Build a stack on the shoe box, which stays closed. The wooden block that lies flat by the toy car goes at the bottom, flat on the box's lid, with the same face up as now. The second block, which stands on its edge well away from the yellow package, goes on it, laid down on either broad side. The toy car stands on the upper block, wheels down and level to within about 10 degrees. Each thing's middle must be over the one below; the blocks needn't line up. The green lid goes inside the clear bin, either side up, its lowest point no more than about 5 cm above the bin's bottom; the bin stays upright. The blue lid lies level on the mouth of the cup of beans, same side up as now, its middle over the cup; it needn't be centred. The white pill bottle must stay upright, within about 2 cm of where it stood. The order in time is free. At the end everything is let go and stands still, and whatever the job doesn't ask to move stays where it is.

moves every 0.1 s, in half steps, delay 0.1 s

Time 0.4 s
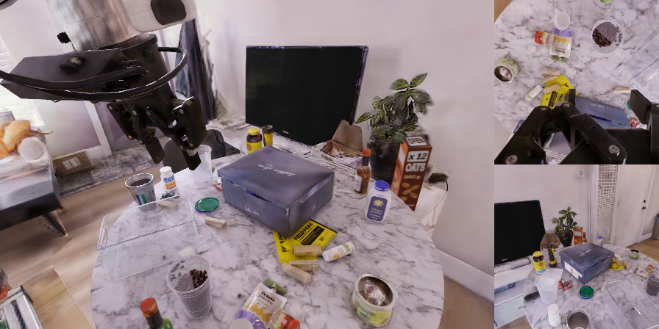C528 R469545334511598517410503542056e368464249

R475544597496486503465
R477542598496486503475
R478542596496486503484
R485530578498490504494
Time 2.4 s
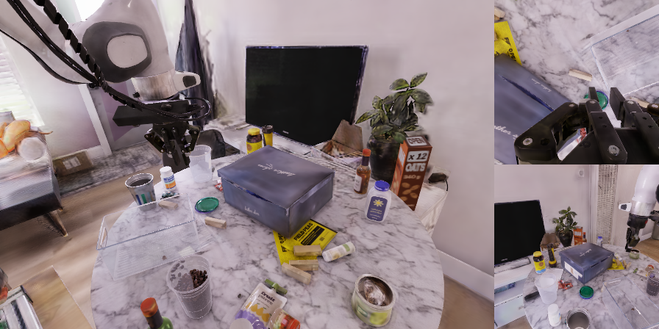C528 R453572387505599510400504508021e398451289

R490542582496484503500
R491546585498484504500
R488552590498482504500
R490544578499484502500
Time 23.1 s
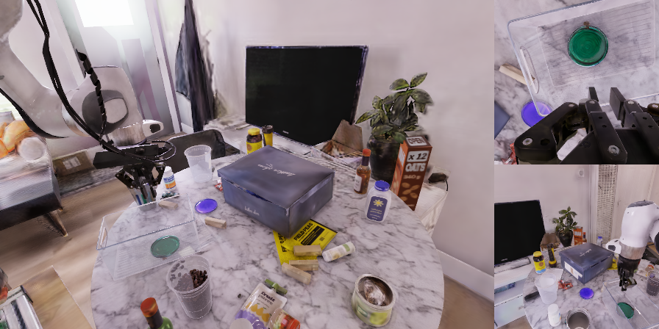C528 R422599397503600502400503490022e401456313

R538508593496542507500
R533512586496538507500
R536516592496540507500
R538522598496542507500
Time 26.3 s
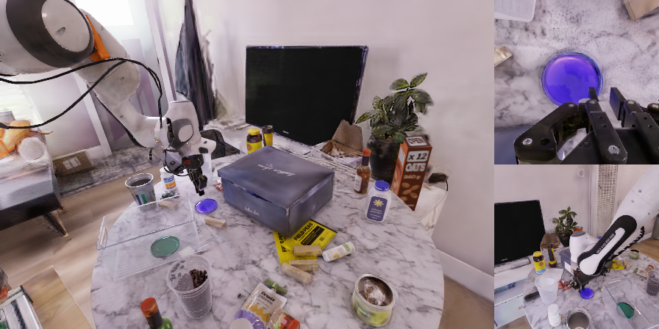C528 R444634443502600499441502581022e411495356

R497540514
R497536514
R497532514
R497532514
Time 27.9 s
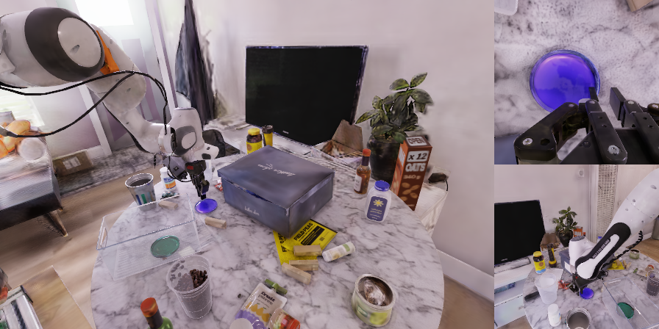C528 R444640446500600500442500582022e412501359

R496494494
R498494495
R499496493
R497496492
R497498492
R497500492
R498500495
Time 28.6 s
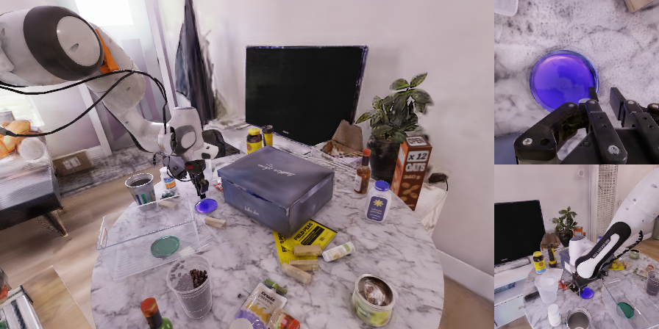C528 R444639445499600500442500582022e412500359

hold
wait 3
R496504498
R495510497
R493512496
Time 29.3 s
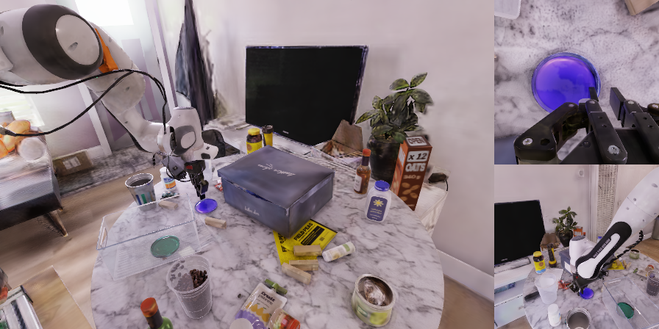C528 R443639445499600500442500582022e412500358

R496516495
R497520496
R500520500
R501522503
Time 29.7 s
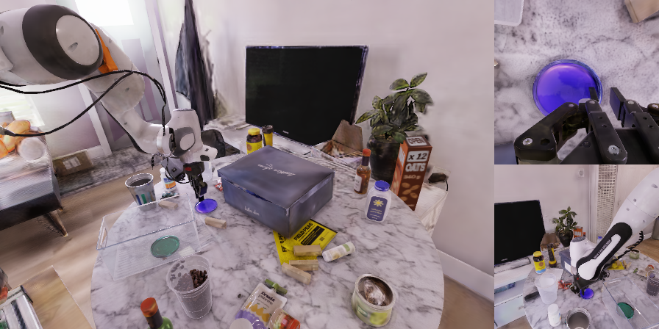C528 R442641443499600498442501582022e412500358

R504522506
R504522509
R504524511
R505526512
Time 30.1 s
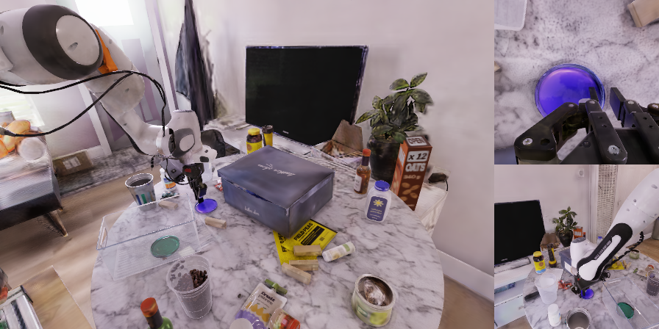C528 R442641442498600498442501582022e412500358

R504528513
R506530514
R506530514
R506530514
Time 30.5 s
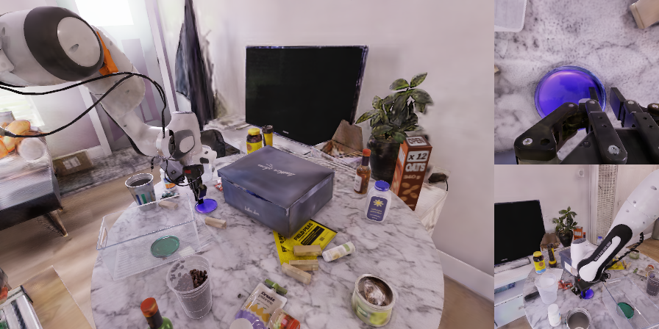C528 R442643442498600498442501582022e412501359

R507528517505500496500
R507530517
R507534517
R507536517
R500500500500500500500
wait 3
R500500500500500500478
R500500500500500500478
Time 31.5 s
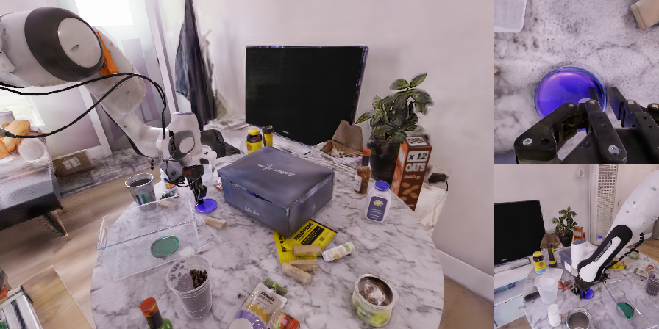C528 R442643441498600498442501582019e412501359

R500502500500500500481
R500502500500500500491
hold
hold
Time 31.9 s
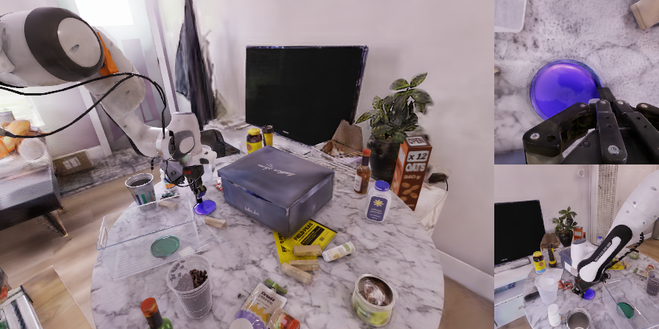C528 R442643441498600498442501582003e412500359

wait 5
R498488495
R496476489
R496454487
R495432488
R488408487
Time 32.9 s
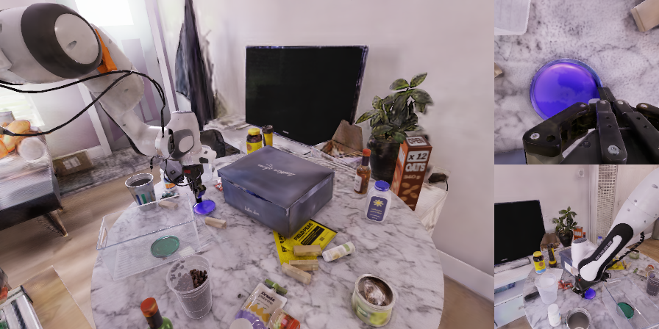C528 R441640441498600498442501582003e412497357

R482390482
R478378477
R475372474
R478386473
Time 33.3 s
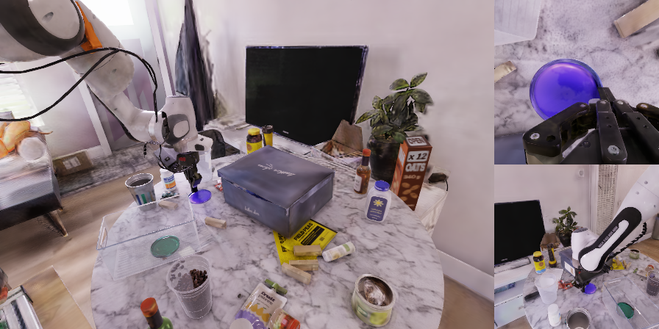C528 R438625440497600498442499581003e410488352

R484404474
R493440478
R500468482498502495497
R506488488498504495497
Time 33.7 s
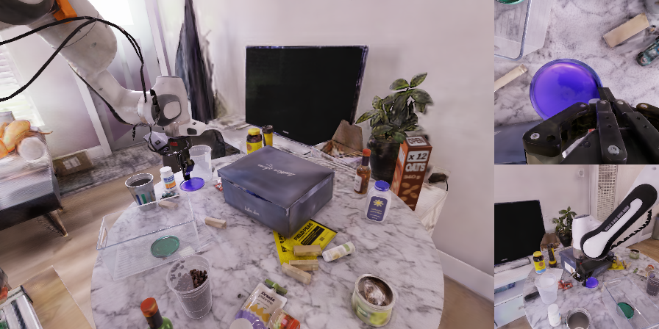C528 R436613438496600499441499581002e408480347

R509498491498504495497
R509498496498504495497
R509496500498504495497
R508494502498502495497
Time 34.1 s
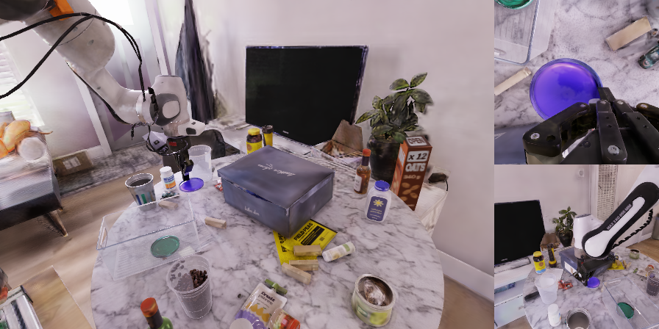C528 R436613436496600498441499581002e407479346

R505494503
R503496504
R503496504
hold
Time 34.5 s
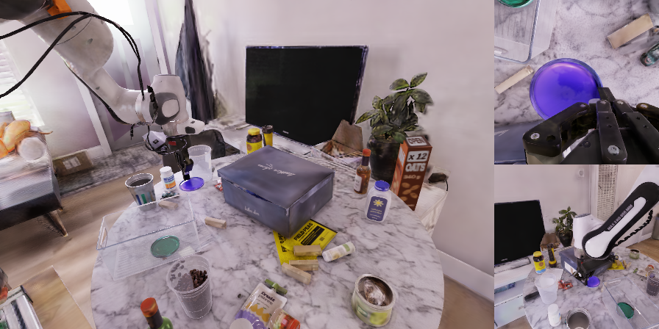C528 R436613437498600498442501582002e407479346

hold
hold
hold
hold
hold
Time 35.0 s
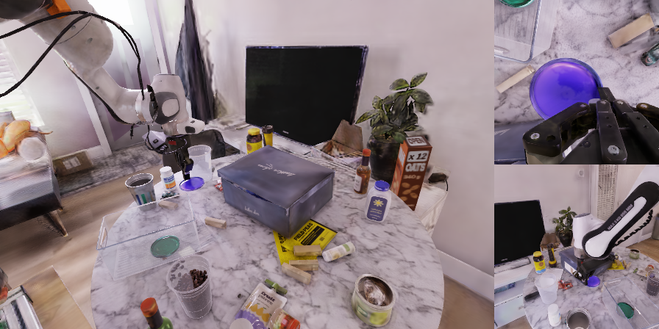C528 R436612436498600497442501582002e407479346

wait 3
R500504500
R502482496502502501497
R502462492502504501498
R507434461503506499498
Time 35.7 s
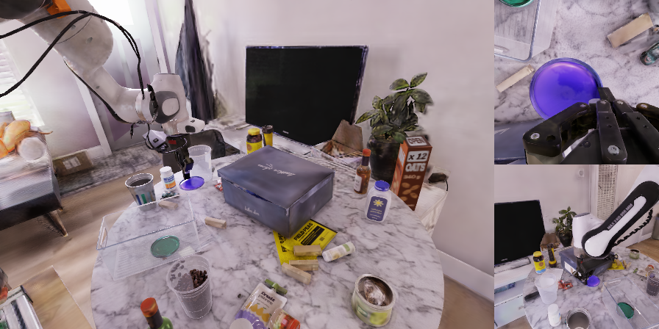C528 R437611437498600497442501582002e407477344

R510412431501510498498
R510422400500510500497
R506440382500510500498
R503460374502510501498
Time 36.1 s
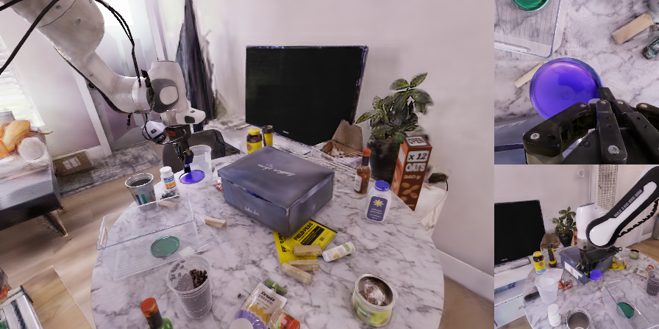C528 R440602431499600498445502584002e406472339

R497478400502508501498
R500488403504506500498
R503494405505506498498
R509498395505508498498
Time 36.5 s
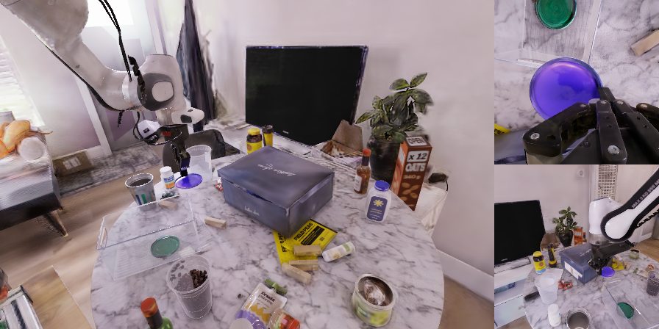C528 R441599418498600496448503586002e406465330

R505498415505506498498
R506498413507506499498
R506498409507506499498
R509502399508508497498
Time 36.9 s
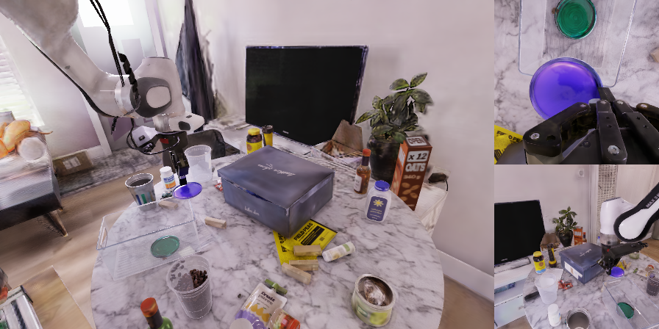C528 R443600405498600496452503588002e406461323

R507500416508506497498
R506498413508506497498
R505498411507506499498
R510500402507506499498
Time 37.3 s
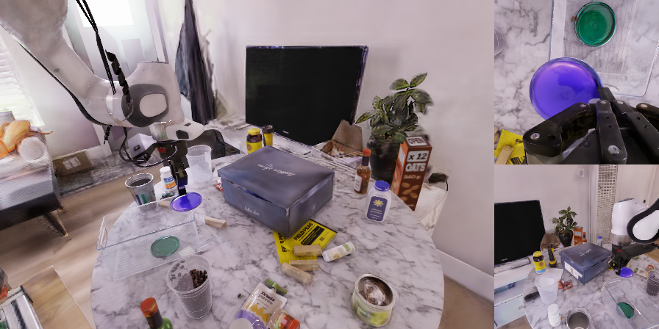C528 R445601393499600496455503589002e406458316

R507498420507504499498
R508498419508504497498
R508498414508504497498
R509500403508504497498
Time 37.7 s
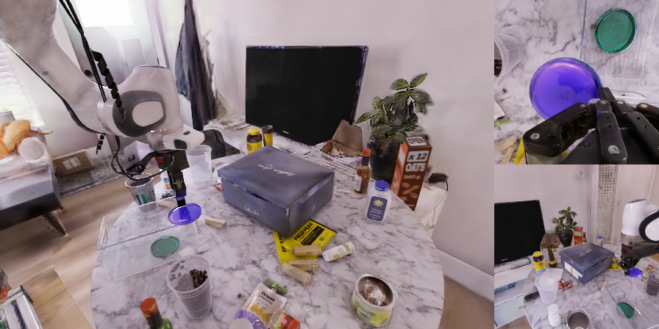C528 R447602381499600496458503591002e406455310

R506498422508504497498
R505498420508504497498
R505498415508504497498
R508500405508506497498
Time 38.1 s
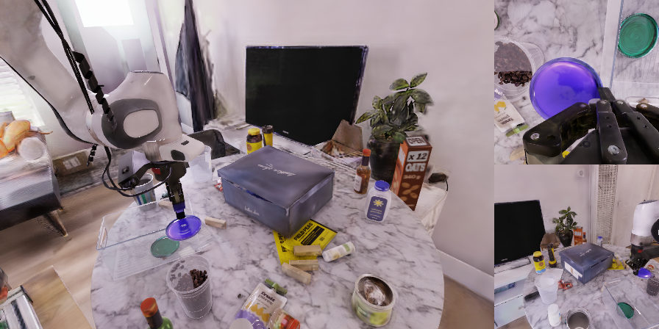C528 R449603370499600496461504592002e406454304

R505498424507504499498
R504498421510504498498
R504498426510504498498
R505500424510502498498
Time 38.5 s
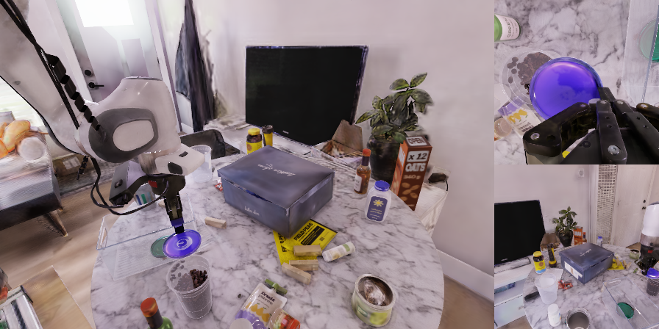C528 R450604359499600496464504593002e406453299

R502498443510502498498
R500506455510500498498
R499512466508498497498
R500516469508498497498
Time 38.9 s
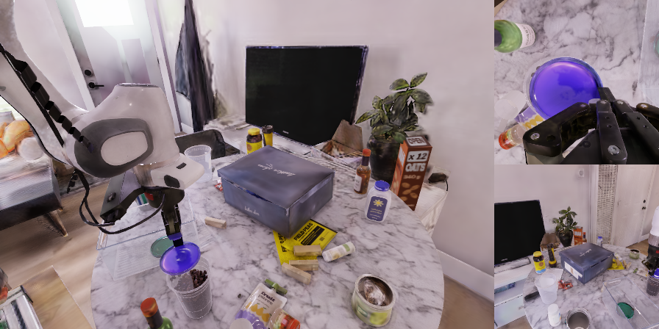C528 R451606351499600497467503594002e406452294

R501514476507496499498
R503516481505496498498
R504518488505496498498
R503522490505498498498
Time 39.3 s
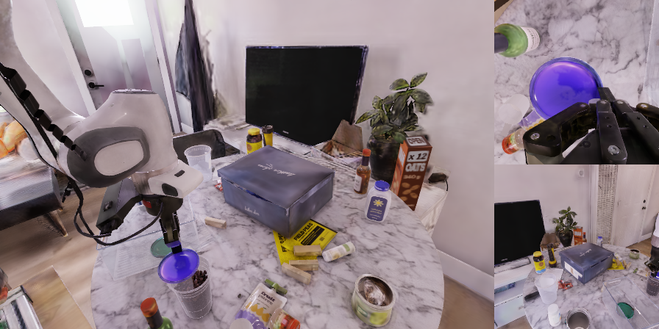C528 R451607348499600497467502594002e406452294

R503522490505498498498
R502522492505498498498
R503522495505498498498
R502520496505498498498
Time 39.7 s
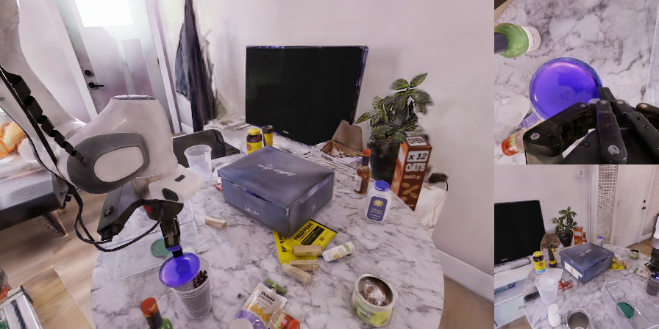C528 R451609347500600497466502594002e407453296

R501518498
R499514497
R498510499
R497508501506498501498
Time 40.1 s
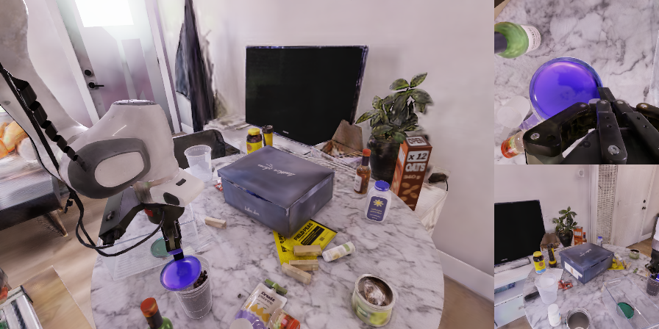C528 R452611347500600497466503594002e408453299

R499506502506498501498
R499506502505498498498
R497506501
R496504498
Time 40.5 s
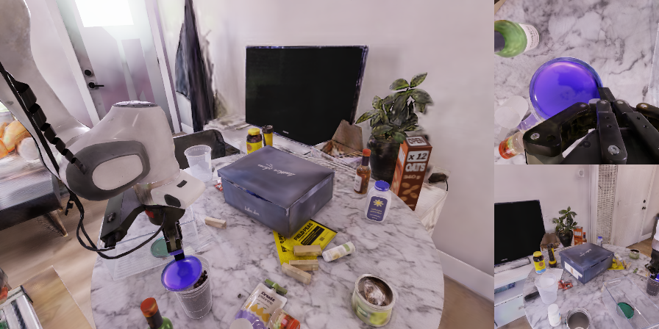C528 R452612347500600499466501594002e408453299

hold
hold
hold
hold
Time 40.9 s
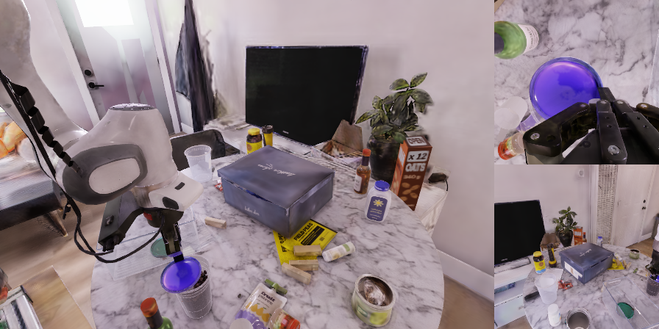C528 R452612347501600499466501594002e408453300

hold
R500498500500500500520
R500498500500500500520
R500498500500500500518
R500498500500500500508
